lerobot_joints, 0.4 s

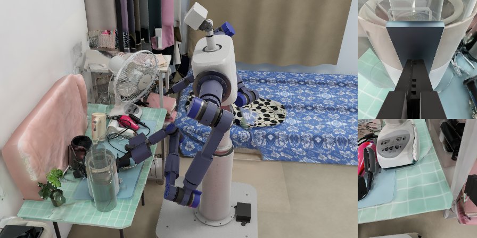R joints -123 123 -67 144 -140 53 -43, 322 -425 162, 83 6 -56, -9 -97 -23, 82. L joints 56 73 -10 -113 36 109 -90, 422 281 186, 80 34 -50, 39 -92 0, 0. Base. Camera -64 1635 1388, 13 -82 -56, -99 -15 0
{"right_j1.pos": -122.8, "right_j2.pos": 123.4, "right_j3.pos": -67.4, "right_j4.pos": 143.7, "right_j5.pos": -140.2, "right_j6.pos": 53.2, "right_j7.pos": -42.6, "right_grip.pos": 100, "left_j1.pos": 55.5, "left_j2.pos": 73.0, "left_j3.pos": -10.0, "left_j4.pos": -112.9, "left_j5.pos": 35.5, "left_j6.pos": 109.2, "left_j7.pos": -90.0, "left_grip.pos": 0, "forward.pos": 0.0, "left.pos": 0.0, "turn_left.pos": 0.0}

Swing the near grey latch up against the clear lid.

{"right_j1.pos": -122.8, "right_j2.pos": 123.4, "right_j3.pos": -67.4, "right_j4.pos": 143.7, "right_j5.pos": -140.2, "right_j6.pos": 53.2, "right_j7.pos": -42.6, "right_grip.pos": 100, "left_j1.pos": 55.2, "left_j2.pos": 72.9, "left_j3.pos": -10.4, "left_j4.pos": -113.1, "left_j5.pos": 35.1, "left_j6.pos": 108.9, "left_j7.pos": -89.7, "left_grip.pos": 0, "forward.pos": 0.0, "left.pos": 0.0, "turn_left.pos": 0.0}
